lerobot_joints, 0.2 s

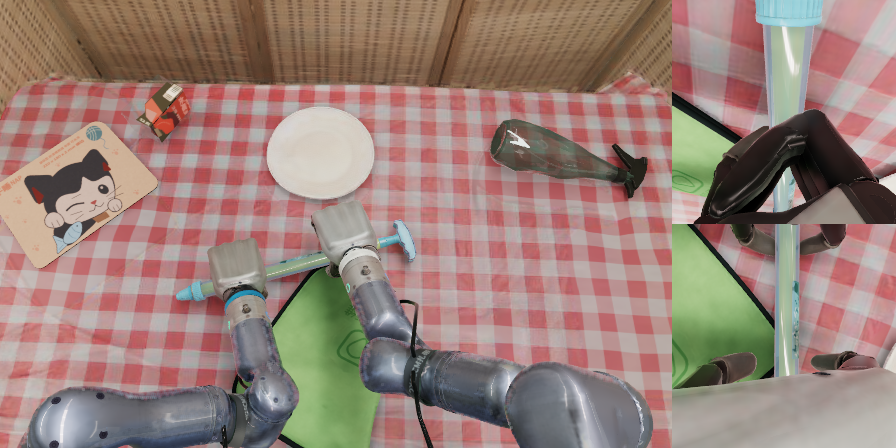R joints 88 -96 4 -70 1 44 -42, 499 -11 81, -10 30 -95, 95 30 -1, 47, tips -7 89 121, -20 128 144, -26 79 95, -37 81 73, -56 79 71. L joints -80 -115 -27 -63 -15 79 58, 464 107 30, 10 -33 -94, 95 31 -1, 21, tips 13 94 113, 31 117 137, 29 79 81, 42 79 67, 57 78 57. Camera 248 -13 861, 36 -1 -93, 3 -100 3
{"right_j1.pos": 88.0, "right_j2.pos": -95.7, "right_j3.pos": 3.9, "right_j4.pos": -69.7, "right_j5.pos": 0.8, "right_j6.pos": 43.5, "right_j7.pos": -42.0, "right_grip.pos": 47, "right_thumb_x.pos": -7.0, "right_thumb_y.pos": 89.0, "right_thumb_z.pos": 121.1, "right_index_x.pos": -20.2, "right_index_y.pos": 128.3, "right_index_z.pos": 143.8, "right_middle_x.pos": -25.6, "right_middle_y.pos": 79.4, "right_middle_z.pos": 94.6, "right_ring_x.pos": -37.0, "right_ring_y.pos": 81.0, "right_ring_z.pos": 72.9, "right_little_x.pos": -56.2, "right_little_y.pos": 79.3, "right_little_z.pos": 71.3, "left_j1.pos": -80.2, "left_j2.pos": -115.3, "left_j3.pos": -26.6, "left_j4.pos": -62.6, "left_j5.pos": -14.8, "left_j6.pos": 79.2, "left_j7.pos": 57.7, "left_grip.pos": 21, "left_thumb_x.pos": 12.8, "left_thumb_y.pos": 94.1, "left_thumb_z.pos": 112.9, "left_index_x.pos": 30.8, "left_index_y.pos": 116.8, "left_index_z.pos": 136.9, "left_middle_x.pos": 28.7, "left_middle_y.pos": 78.8, "left_middle_z.pos": 80.6, "left_ring_x.pos": 41.8, "left_ring_y.pos": 78.6, "left_ring_z.pos": 67.5, "left_little_x.pos": 57.1, "left_little_y.pos": 77.8, "left_little_z.pos": 56.8}

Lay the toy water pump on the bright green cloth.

{"right_j1.pos": 89.2, "right_j2.pos": -96.8, "right_j3.pos": 4.1, "right_j4.pos": -68.8, "right_j5.pos": 0.1, "right_j6.pos": 43.0, "right_j7.pos": -42.2, "right_grip.pos": 54, "right_thumb_x.pos": -7.0, "right_thumb_y.pos": 89.0, "right_thumb_z.pos": 121.1, "right_index_x.pos": -20.2, "right_index_y.pos": 128.3, "right_index_z.pos": 143.8, "right_middle_x.pos": -25.6, "right_middle_y.pos": 79.4, "right_middle_z.pos": 94.6, "right_ring_x.pos": -37.0, "right_ring_y.pos": 81.0, "right_ring_z.pos": 72.9, "right_little_x.pos": -56.2, "right_little_y.pos": 79.3, "right_little_z.pos": 71.3, "left_j1.pos": -81.3, "left_j2.pos": -117.1, "left_j3.pos": -28.1, "left_j4.pos": -61.5, "left_j5.pos": -15.9, "left_j6.pos": 82.9, "left_j7.pos": 56.7, "left_grip.pos": 0, "left_thumb_x.pos": 12.8, "left_thumb_y.pos": 94.0, "left_thumb_z.pos": 113.1, "left_index_x.pos": 30.7, "left_index_y.pos": 116.8, "left_index_z.pos": 136.8, "left_middle_x.pos": 28.7, "left_middle_y.pos": 78.8, "left_middle_z.pos": 80.6, "left_ring_x.pos": 41.8, "left_ring_y.pos": 78.6, "left_ring_z.pos": 67.5, "left_little_x.pos": 57.1, "left_little_y.pos": 77.8, "left_little_z.pos": 56.8}
